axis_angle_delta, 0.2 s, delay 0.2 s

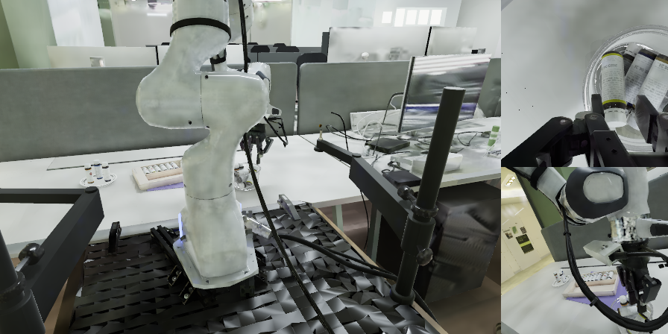R 413 -247 103, -18 12 -98, 66 75 -3, 26. Camera -618 106 525, 88 -29 -38, -31 -95 0

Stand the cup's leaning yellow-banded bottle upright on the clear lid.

position: 0.0 0.4 -1.8; rotation: -0.42 -0.83 -0.37 2.0; gripper: 2.7
